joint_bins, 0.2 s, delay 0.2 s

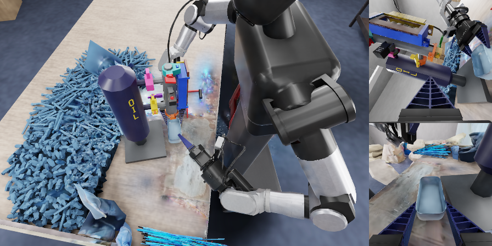R joints -52 -53 91 -69 1 -52 -49, 302 -62 47, -4 95 -32, 100 5 0, 62. L joints 24 35 -17 -110 -26 -45 122, 274 94 202, 58 -80 15, -11 -26 -96, 0. Camera 278 469 887, -3 -53 -85, -100 5 0

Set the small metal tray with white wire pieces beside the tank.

128 128 128 129 128 128 128 52 128 128 128 128 128 128 128 0
